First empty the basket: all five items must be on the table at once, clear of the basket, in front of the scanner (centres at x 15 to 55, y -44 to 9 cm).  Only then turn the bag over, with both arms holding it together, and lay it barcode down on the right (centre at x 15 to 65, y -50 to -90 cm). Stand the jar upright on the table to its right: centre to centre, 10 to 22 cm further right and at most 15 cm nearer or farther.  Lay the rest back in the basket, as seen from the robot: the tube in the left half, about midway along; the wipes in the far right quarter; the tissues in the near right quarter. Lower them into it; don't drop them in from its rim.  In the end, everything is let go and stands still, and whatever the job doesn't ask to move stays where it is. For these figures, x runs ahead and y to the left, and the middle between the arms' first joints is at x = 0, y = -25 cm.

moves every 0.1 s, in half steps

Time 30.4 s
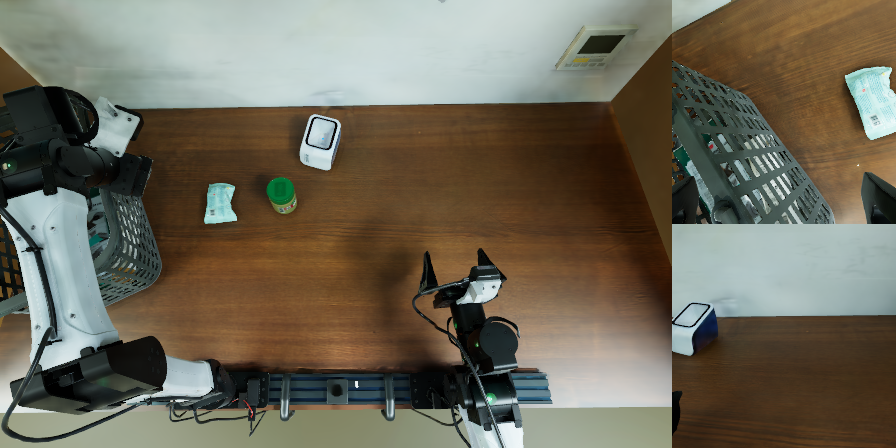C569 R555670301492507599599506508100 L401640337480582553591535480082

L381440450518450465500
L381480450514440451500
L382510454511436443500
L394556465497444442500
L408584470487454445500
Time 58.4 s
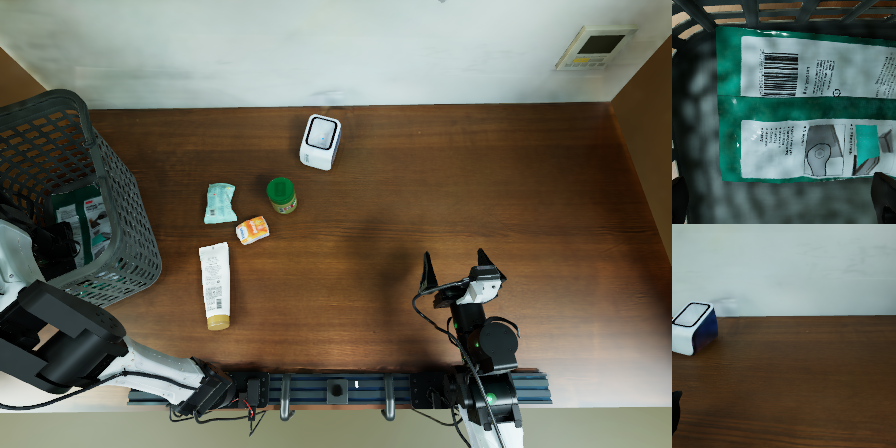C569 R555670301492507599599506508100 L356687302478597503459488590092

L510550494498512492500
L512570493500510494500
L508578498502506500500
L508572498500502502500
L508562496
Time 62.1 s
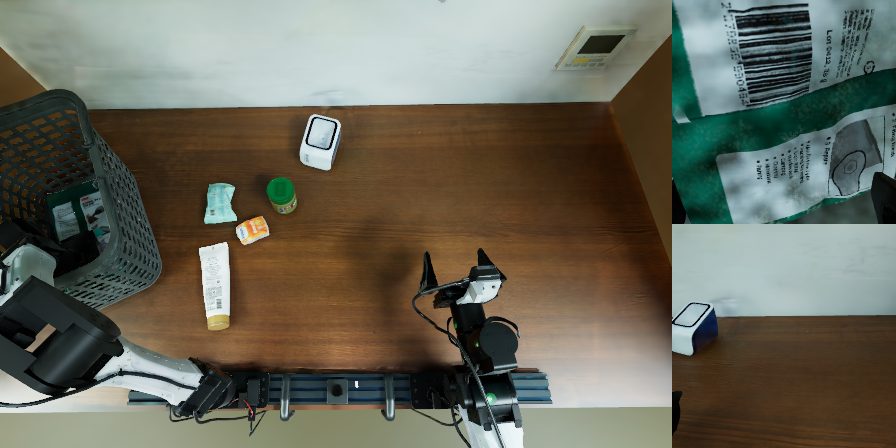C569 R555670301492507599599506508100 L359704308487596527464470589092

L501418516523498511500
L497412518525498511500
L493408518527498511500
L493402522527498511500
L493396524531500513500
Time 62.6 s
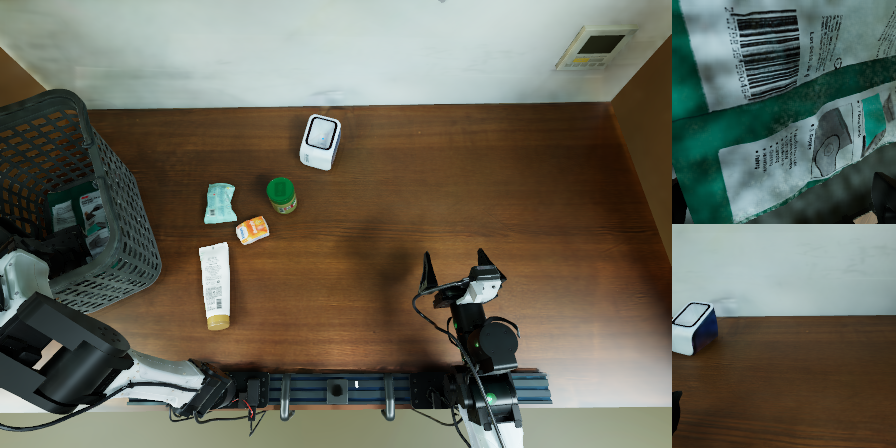C569 R555670301492507599599506508100 L359693309483592536465460585093

L491388528535500514500
L488382533535500516500
L486380539535500518500
L482382547533500516500
L477378553531500517500
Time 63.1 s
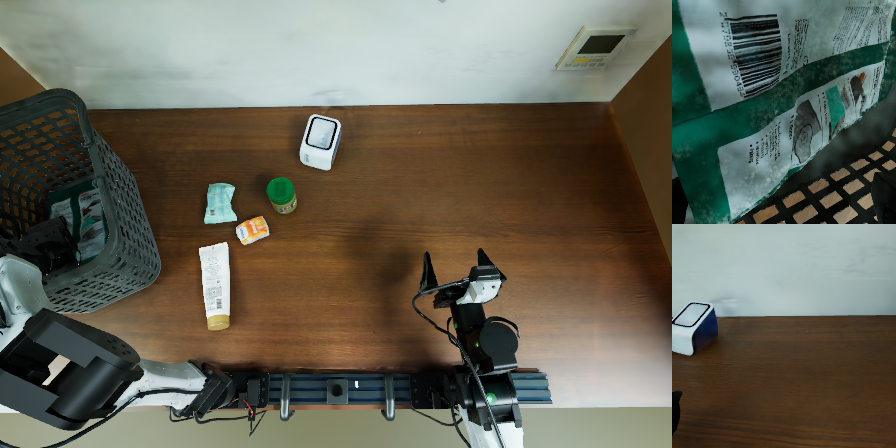C569 R555670301492507599599506508100 L357681312479585548466448578093

L475380559525500515500
L477392557519500511500
L486418549516502507492
L494448540514502505492
L501468528514502503481
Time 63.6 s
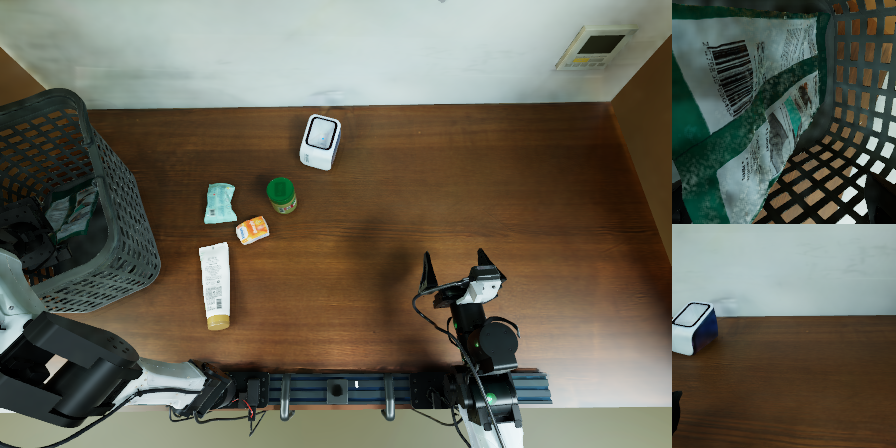C569 R555670301492507599599506508100 L353668319473579555469439573082

L501468526518502505485
L505472520518502505477
L512482509514502501484
L516480503512500501476
L514470503512500503483
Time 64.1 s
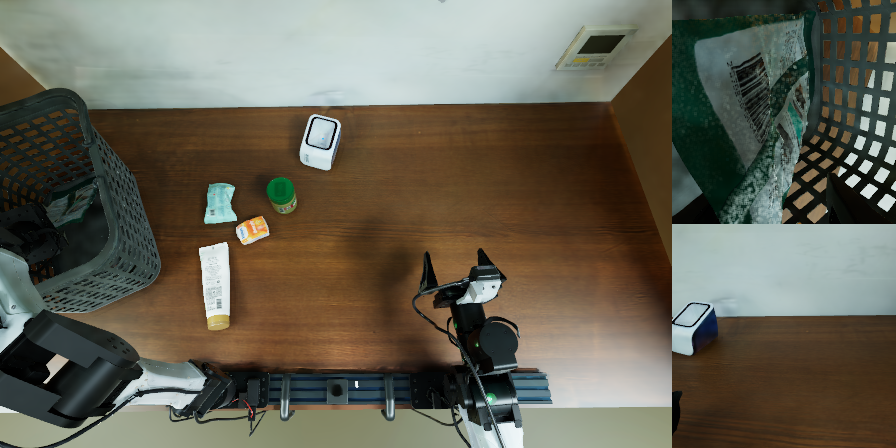C569 R555670301492507599599506508100 L352669321472575560471434570043

L512466503512500503476
L510466504510502504484
L510468504508500504492
L508468502508500504500
L508468502508500504500
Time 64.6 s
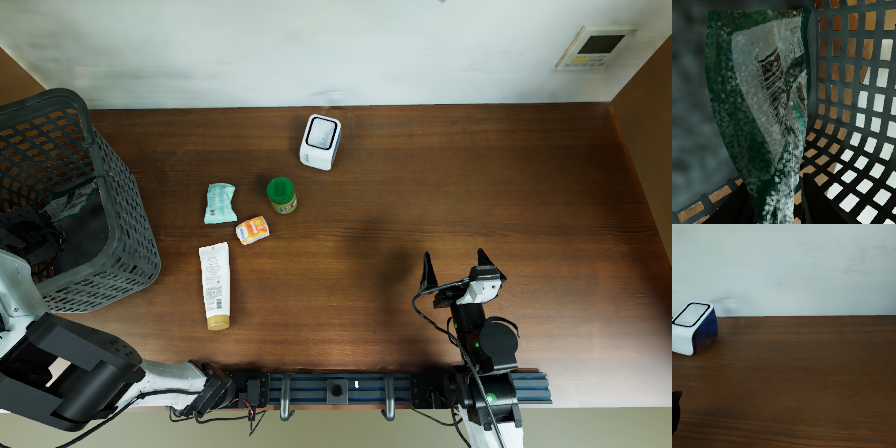C569 R555670301492507599599506508100 L353668321472574561471433568023

L506470504506500504500
L504482502504500502478
L502494502502500500478
L502498502500500500490
L502500502500502500491
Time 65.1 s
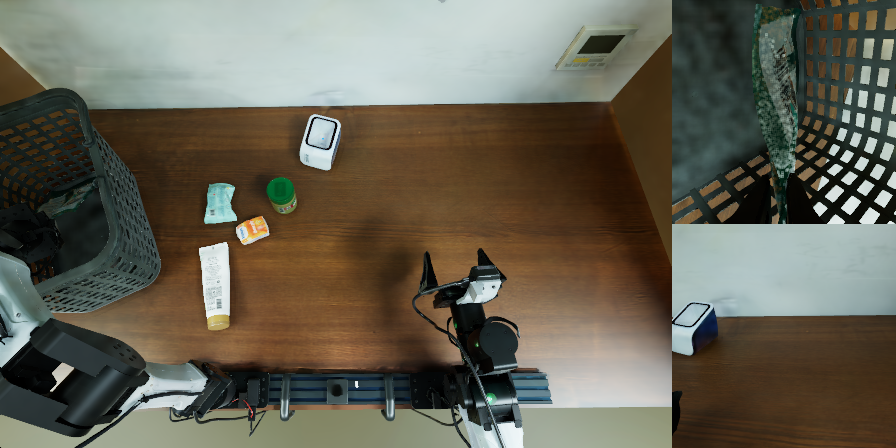C569 R555670301492507599599506508100 L353664321471572563471431566010

L500500502500502500492
L500500500500502500492
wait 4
L502476490
L501452478
L515414471501494512492
L521378471505486528492
L540346466520472541492
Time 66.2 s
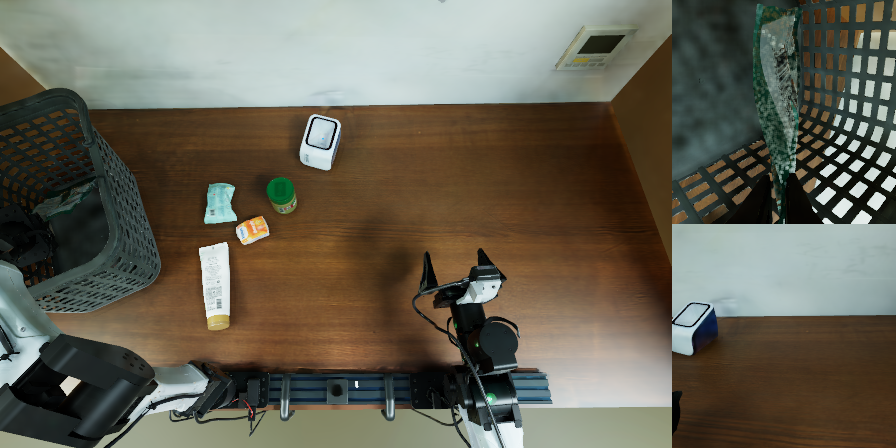C569 R555670301492507599599506508100 L357658317472573563472431567009

L558338463530460545492
L578366460550454534492
L580406458561454519492
L595450467566472507492
L607470477566488503492
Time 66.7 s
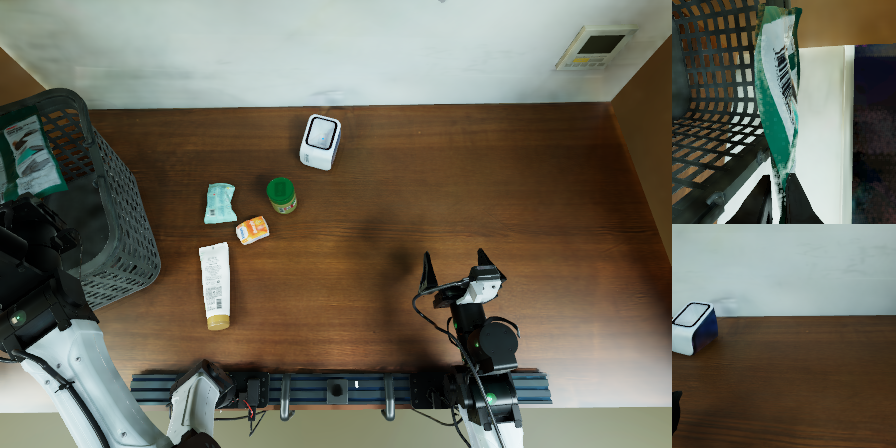C569 R555670301492507599599506508100 L376626313445531577490406531009

L624500492548514506492
L630520502531530513492
L633544513513542519492
L635556519503548524492
L635566523497552524492
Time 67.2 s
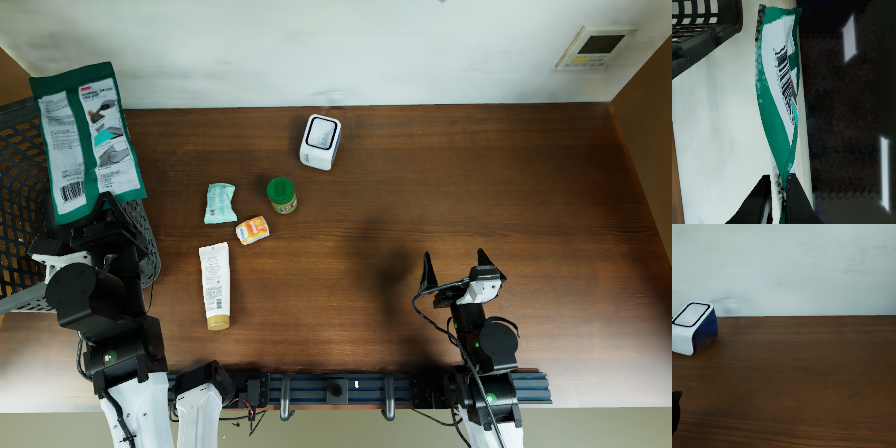C569 R555670301492507599599506508100 L410628315470503595508400506009

L639570523497556524492
L639578521495558520492
L641584519493560516492
L641588515491560510492
L641588511488560507492
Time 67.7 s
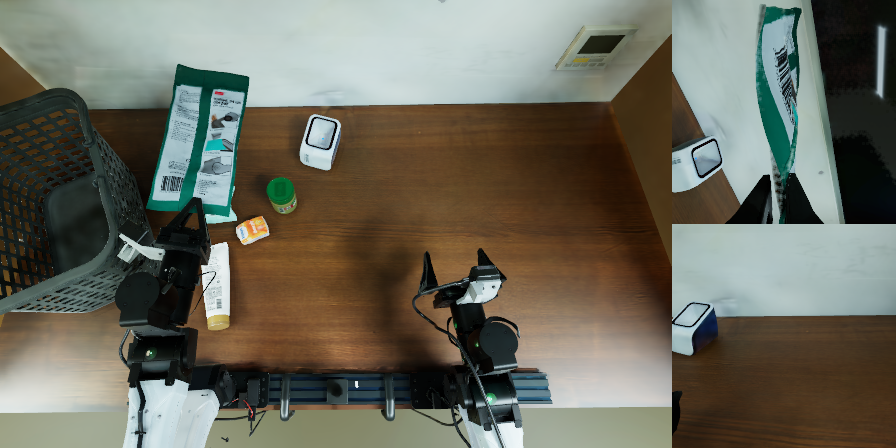C569 R555670301492507599599506508100 L441641318513502599520402499009

L639592507484560505492
L638602505480558503492
L638604499478556503492
L638604495476556505492
L636608489474552505492
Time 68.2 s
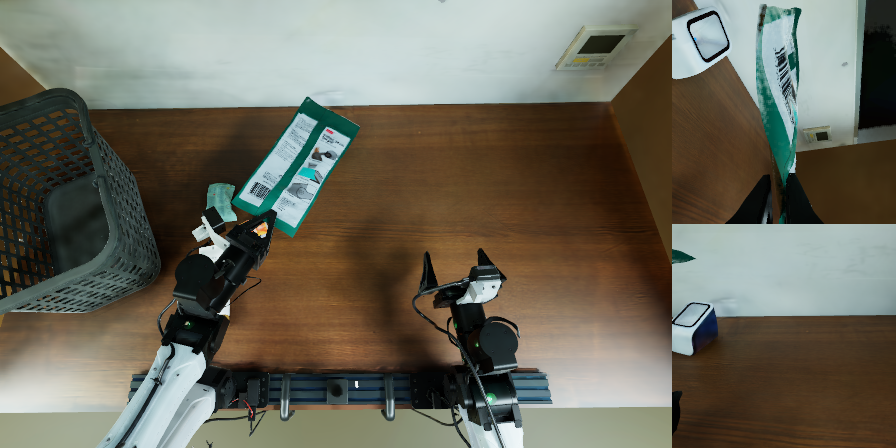C569 R555670301492507599599506508100 L471660319553514584523403502009

L633606485476550505492
L627612482476546507492
L621618480476544507492
L601614483482534507492
L581608486486528505492
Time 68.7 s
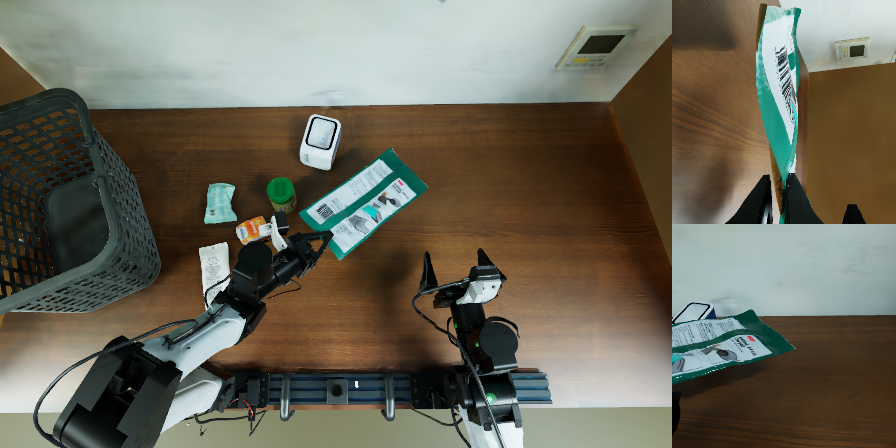C569 R555670301492507599599506508100 L495680316574526562527404507009

L546592494492514502492
L520584499494506502492
L506570500
L500570494492500504492
L498556492488498503492
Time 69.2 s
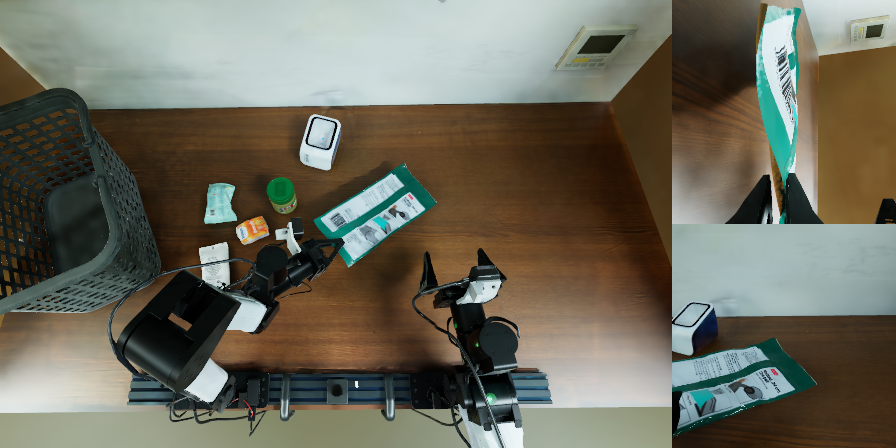C569 R555670301492507599599506508100 L501694316578526556528404506009

L500542492484496501492
L500532494480494499514
L500532496478494499506
L498536500476492501519
L500536504476490501513
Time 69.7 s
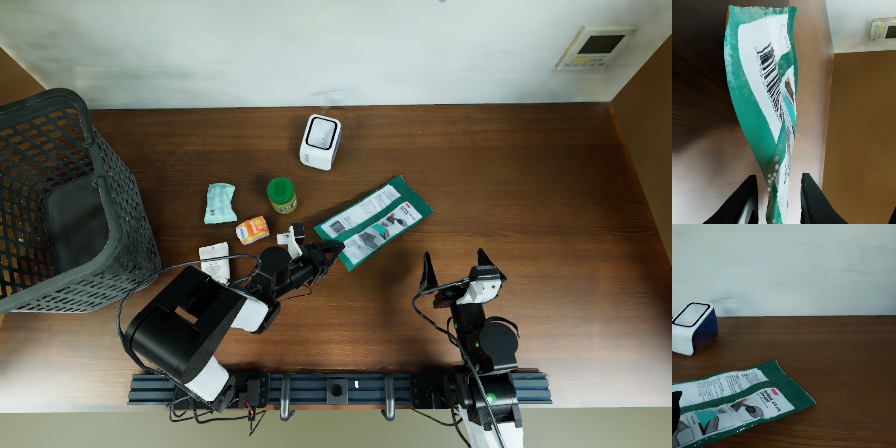C569 R555670301492507599599506508100 L500700314578533554529406516026

L502536506480492505524
L502536510484492509516
L496534508489496511521
L492532506493498512514
L478518495496514508514
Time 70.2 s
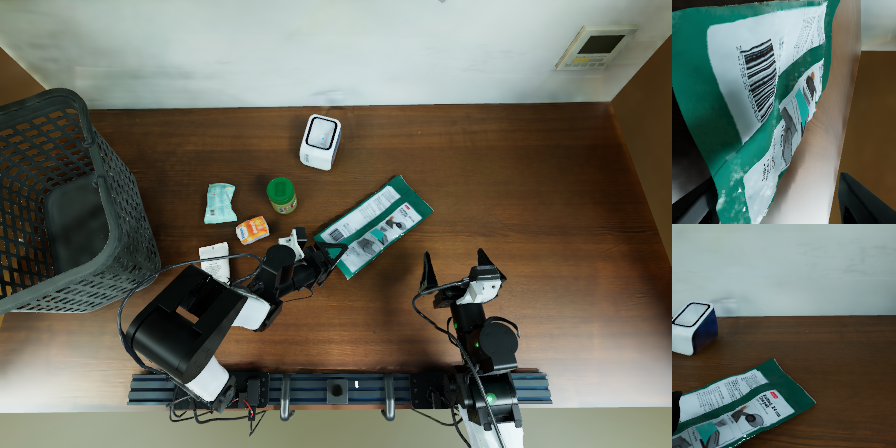C569 R555670301492507599599506508100 L500706312576543549535410525061

L467504484500530504508
L461486480506544496508
L469470472511556489500
L483482475513548489505
L493494480515536489500
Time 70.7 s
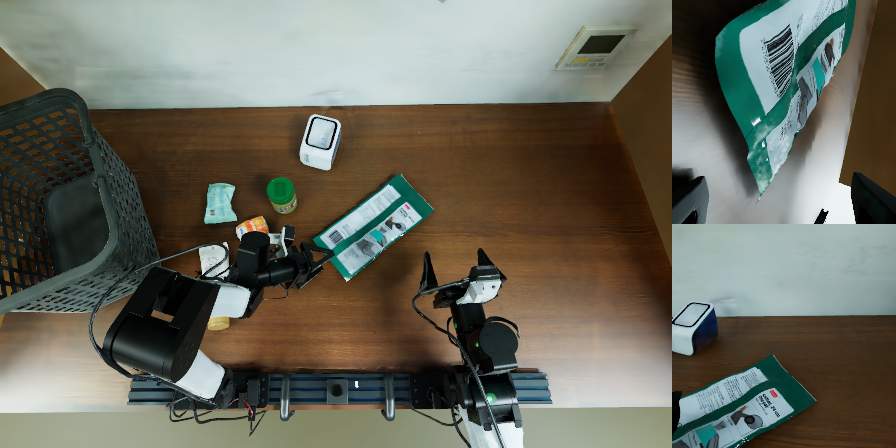C569 R555670301492507599599506508100 L492706308586542530538409518072

L501500488512522491500
L500506496504510496500
L500504502
L498506506
L498506508
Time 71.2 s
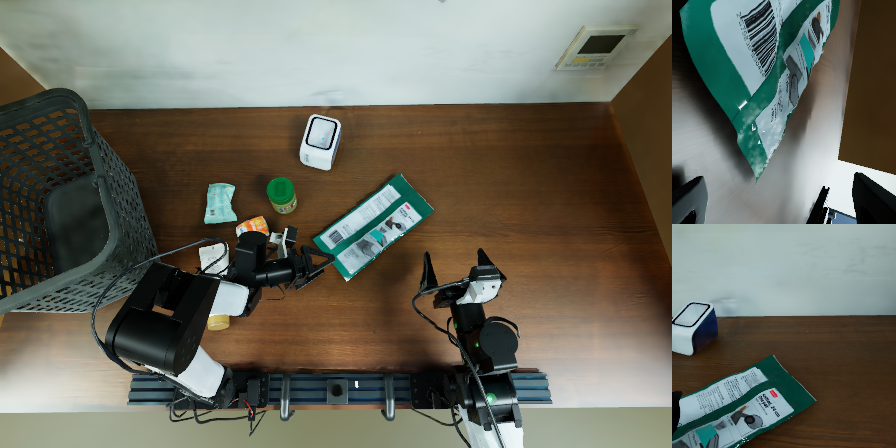C569 R555670301492507599599506508100 L492706306589539524537408512073

L496508508
L498506508
L498504508
L500500506
hold
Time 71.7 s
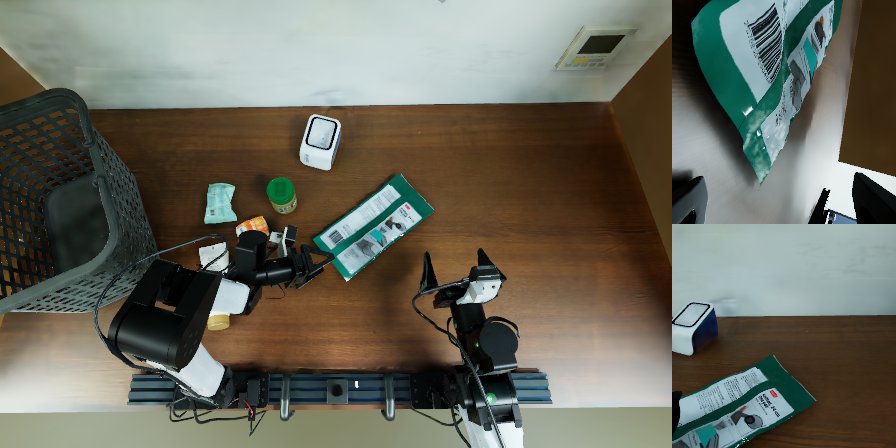C569 R555670301492507599599506508100 L492707307589539525537408512073

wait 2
R500500502490502502500 L487498515500494500500
R500500506482502505500 L475496527500490500500
R499494512466506508500 L472496535500486500500
R497478518458510510500 L476496533498488498500
R497472528452518508500 L501502526498492498500
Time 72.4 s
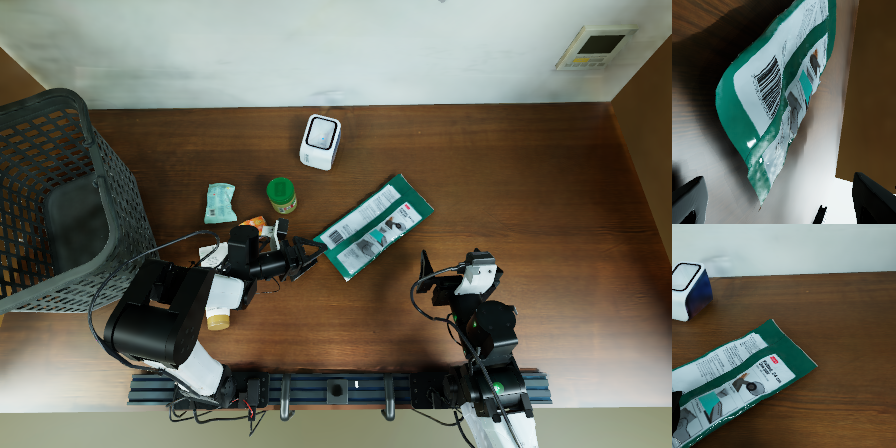C569 R554673303492528596600508506100 L488705313587538531535407513073

R504472538448524507500 L523506521498494496500
R506472546450530502500 L539512516496496496500
R507470552452534498500 L546518508492498498500
R505468558455538488500 L544518508490498500500
R505468562459540482500 L541514510492496500500
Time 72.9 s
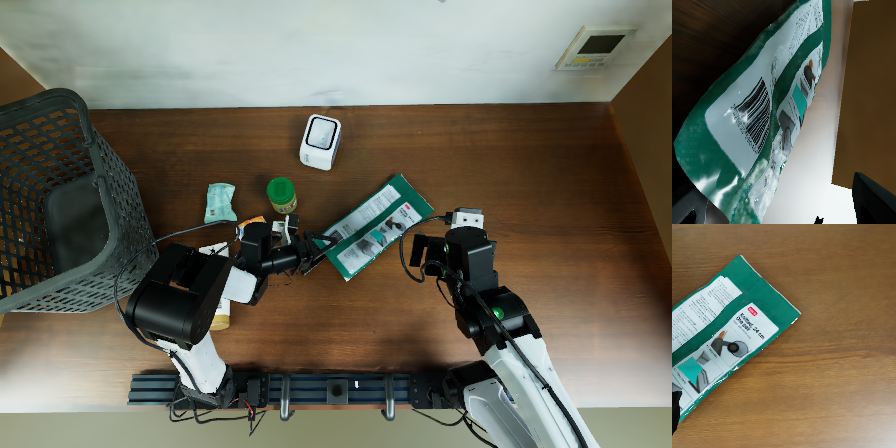C569 R553673310507569572599502489100 L494707317588535532533406512073

R505466568465542472495 L531506513496496500500
R506464572470544465495 L524502509496496498500
R504466576478542457495 L516498505
R504466580484540451500 L514496501496498496500
R504466580489536444500 L510494500
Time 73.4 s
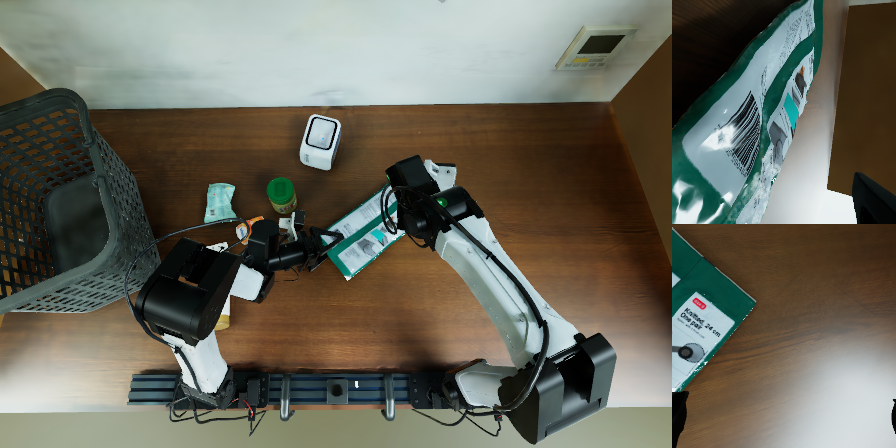C569 R552671324543582538590465473094 L498706319588534533531406513073

R502466582495530440500 L510494498
R502468574503522444500 L508492494
R499470568509516447500 L506488494498502498500
R501470556512512455500 L502484494
R498472550512508461500 L500480492498502498500
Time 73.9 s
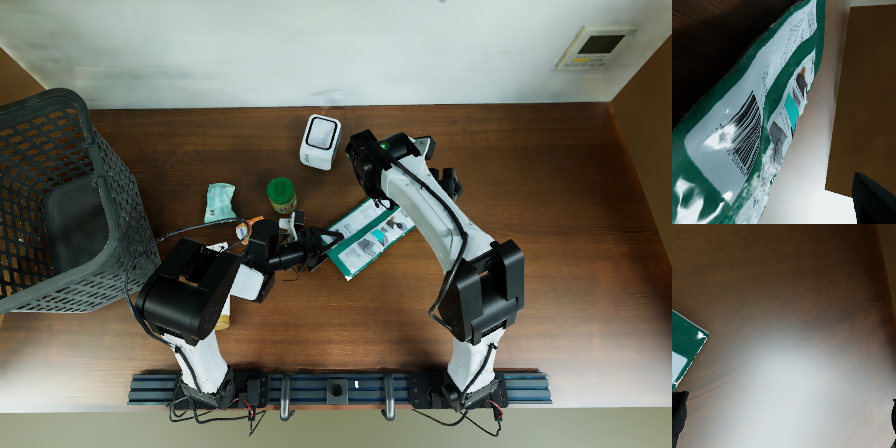C569 R552669335572565524569434470094 L498706319588534533531406515073

R498476540513504469500 L500476492498504496489
R496480534513502475500 L500470492500504496489
R495482522511500483500 L496472492500504496480
R493486516511500487500 L496470494502504496485
R493488510510498492500 L496470494502504496479
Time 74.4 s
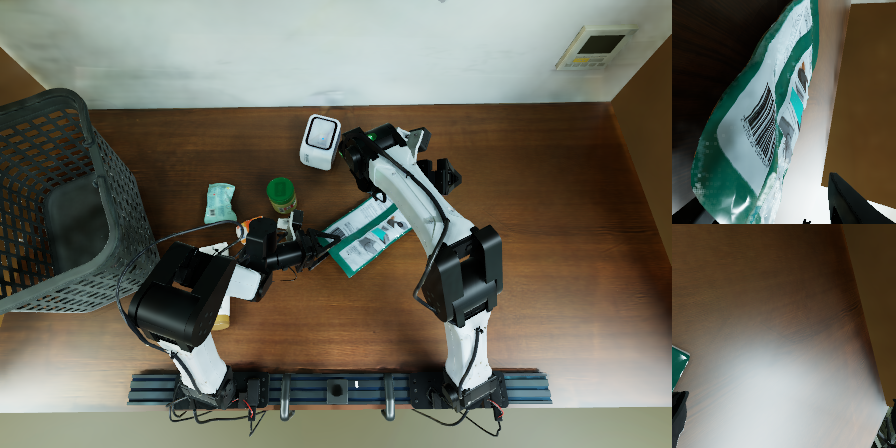C569 R553667339579557524562428468094 L497705318588535531531406517045

R493492510510498494500 L498472494502504496486
R494494510508498494500 L500472494504504496480
R494494508506498494500 L500474494504504498486
R494496508506500496500 L502476494504504498481
R494498506 L502476496506504498488
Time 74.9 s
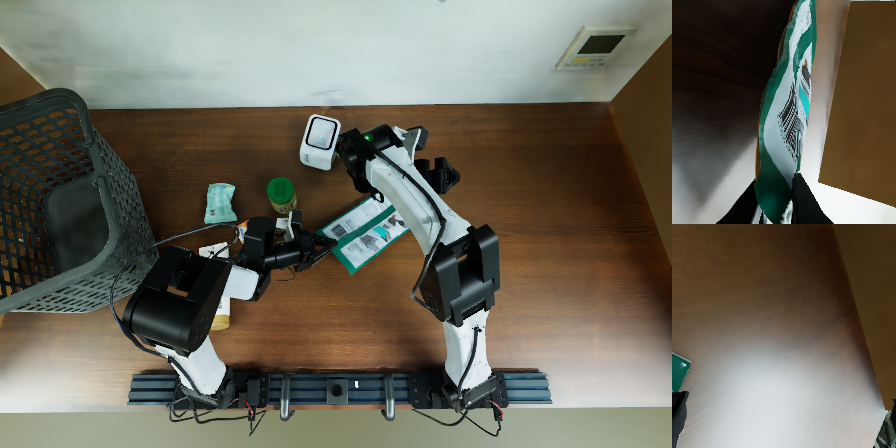C569 R552667340580554526560428466094 L497703318589534530530406517013

L502478498506504498495
L500484498
L500484498
L502484498
L502486498504502500489
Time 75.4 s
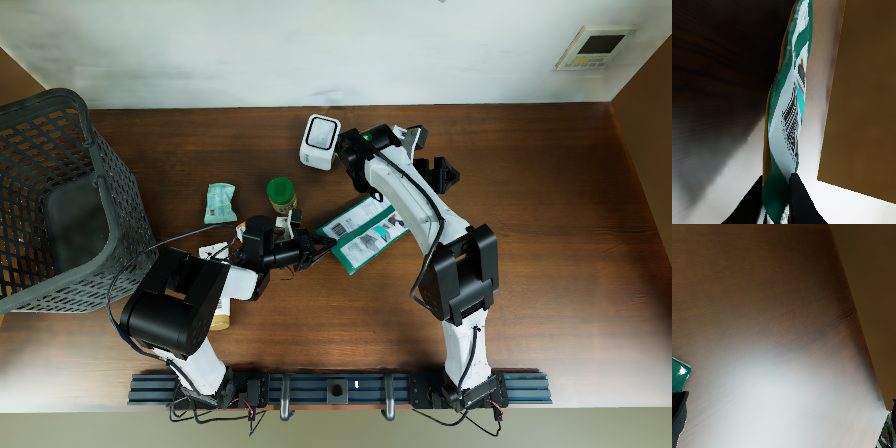C569 R552666340580553526560428465093 L497702318589533530530406516010

L502490498502502500490
L500496498500500500491
L500500498500500500492
L500502498500500500493
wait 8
L500504498
L500504498
L500504498
L500504496
L500504496
L500504498
L500504498
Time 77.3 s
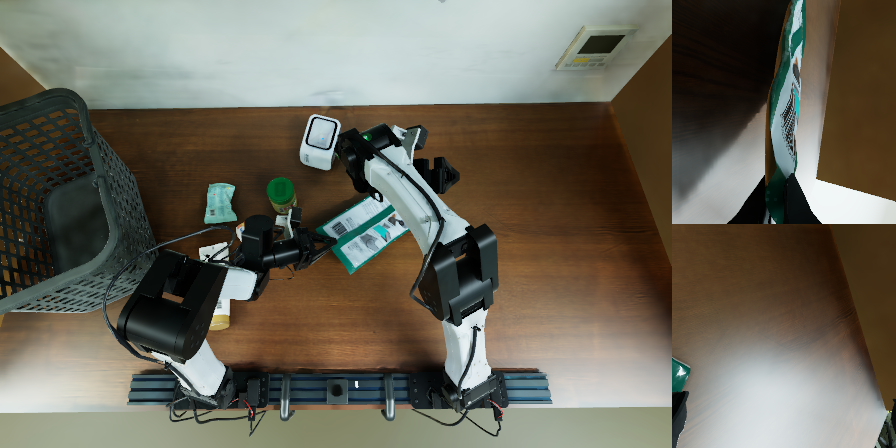C569 R552666340580553526560428465093 L497700318590532530529405514008

L500504498
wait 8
L498480500
L498458502
L508442498502500502494
L522432499510502502494
L560432489524504509494
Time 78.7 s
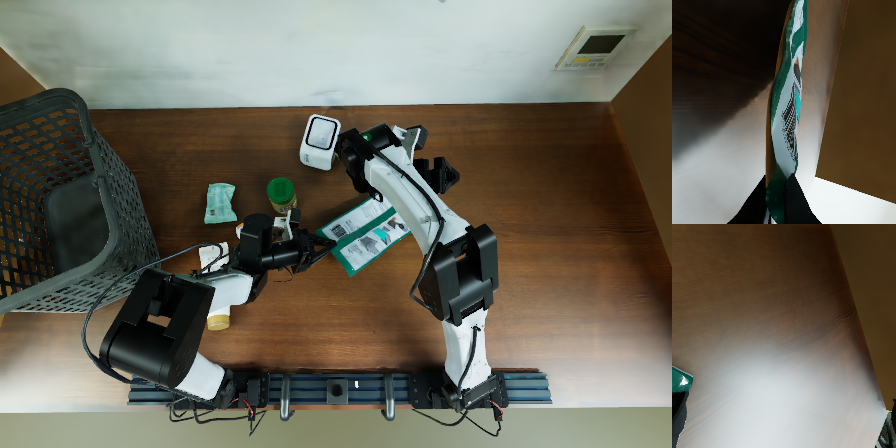C569 R552666340580554526560428465093 L498696315589537528533407518007

L595432477535506514494
L623438470547504518494
L631444474555496519494
L627446482559486519494
L620440490563478515494
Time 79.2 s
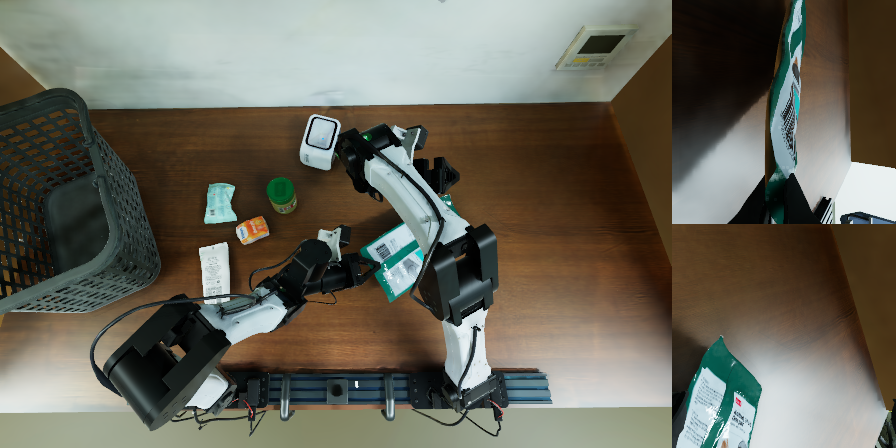C569 R552666340580554526560428465093 L520693301586543528545411496007

L602436503561466509494
L589438512558458507494
L567450519550452504494
L553450523544450500494
L537452526534452496494
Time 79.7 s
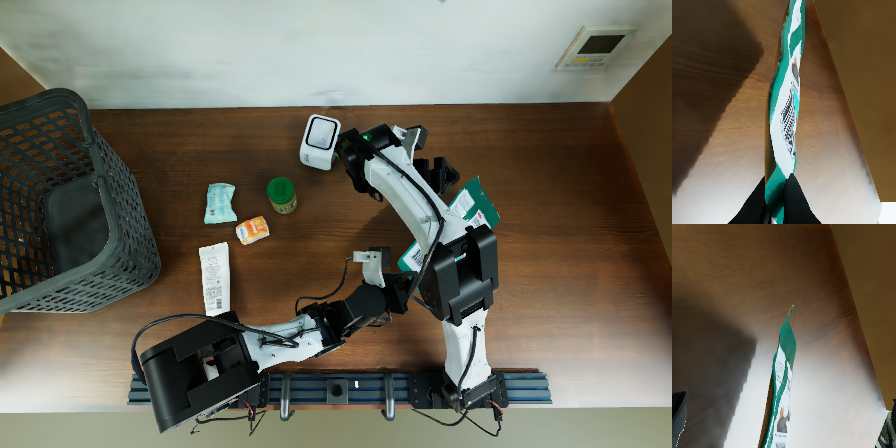C569 R552666340580554526560428465093 L540686295577534555553419475007

L529452525528458495494
L517458523520468495494
L511464521514480495494
L509468520510488496494
L513470513508494494494
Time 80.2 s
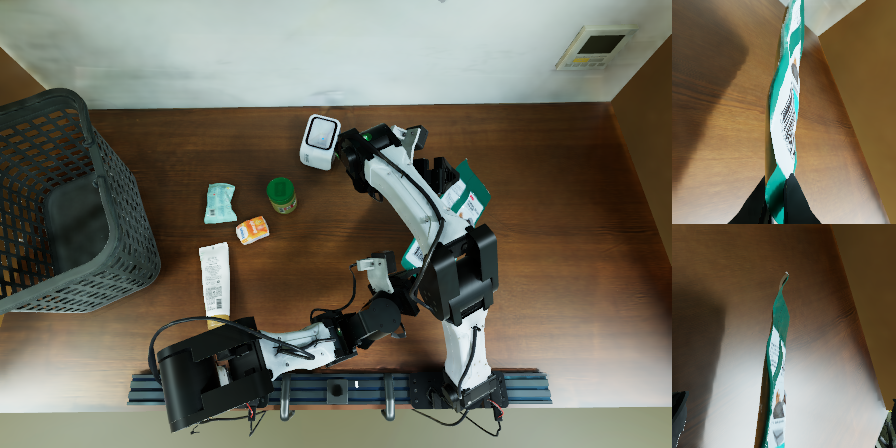C569 R552666340580554526560428465093 L541684297568529567557421477007

L517470511508496494494
L518470509508498494494
L514478505506498496494
L508488502
L504496500
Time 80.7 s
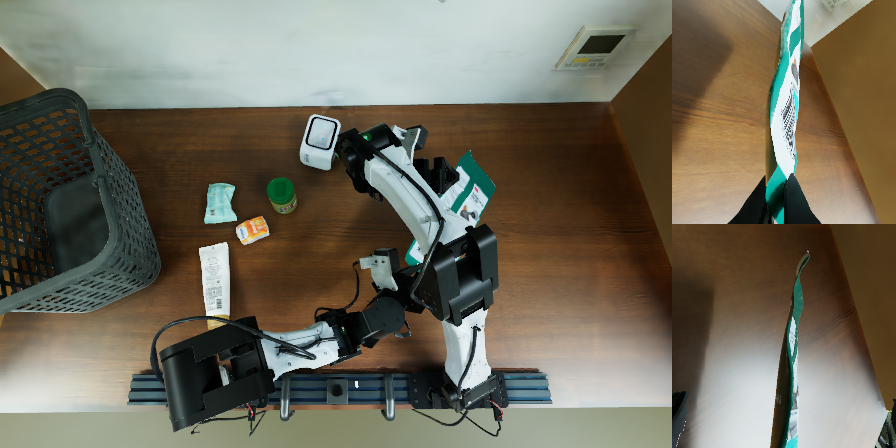C569 R552666340580554526560428465093 L542681298567525570556421475007

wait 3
R518510503496504498500
R536520504494510496500
R554530507492514494500
R569534509492518494500
R570532507492516494500
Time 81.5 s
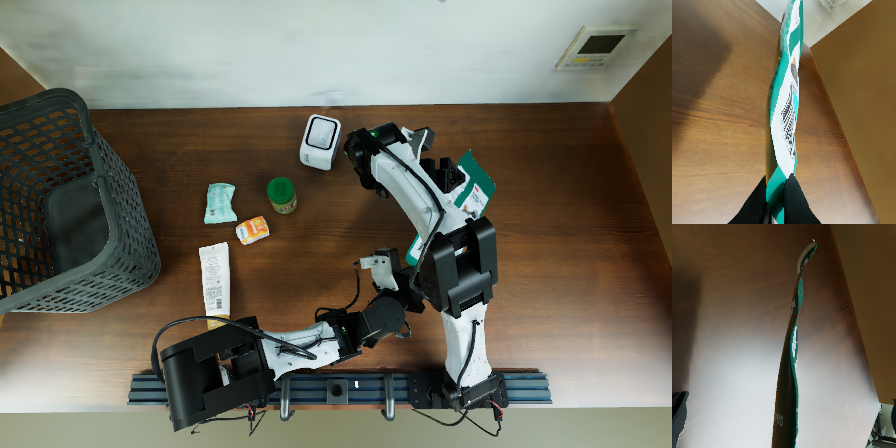C569 R556670341582553520557425466093 L542681298567525570556421475007

R562530505494514494500
R550524502494510494482
R546524500494508494482
R536520498496506494460
R528514495496504494460
